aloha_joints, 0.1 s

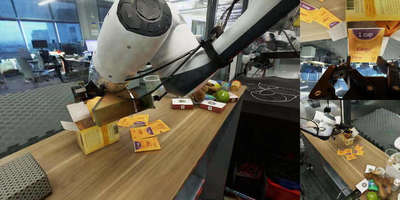R joints 33 33 -25 -98 -78 168 103, 791 161 144, 79 -19 -58, 24 97 1, 58. Camera 383 391 313, 59 -71 -38, -78 -63 -3
[0.574, 0.581, -0.444, -1.710, -1.360, 2.930, 1.795, 0.70]

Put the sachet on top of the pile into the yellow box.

[0.574, 0.627, -0.463, -1.691, -1.421, 2.977, 1.887, 0.22]
